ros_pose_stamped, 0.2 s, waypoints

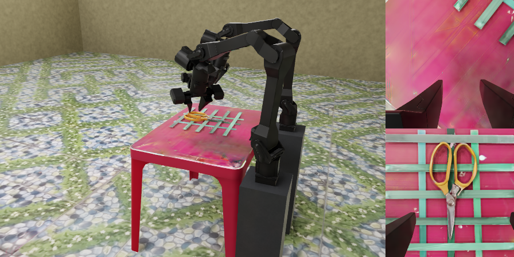R 337 -193 176, 29 2 -96, 4 -100 0, 86. L 307 85 146, 27 -32 -91, -75 -66 1, 34. Camera -128 1111 518, 37 -85 -37, -92 -40 0
right_pose: {position: {x: 0.3372, y: -0.1928, z: 0.1757}, orientation: {x: -0.989, y: -0.022, z: -0.149, w: 0.005}}
right_gripper: {position: 0.0860}
left_pose: {position: {x: 0.3067, y: 0.0847, z: 0.1461}, orientation: {x: 0.890, y: -0.402, z: 0.194, w: 0.091}}
left_gripper: {position: 0.0339}

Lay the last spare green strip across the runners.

right_pose: {position: {x: 0.3369, y: -0.1926, z: 0.1782}, orientation: {x: -0.989, y: -0.022, z: -0.144, w: 0.005}}
left_pose: {position: {x: 0.3064, y: 0.0847, z: 0.1456}, orientation: {x: 0.890, y: -0.403, z: 0.194, w: 0.091}}
left_gripper: {position: 0.0341}
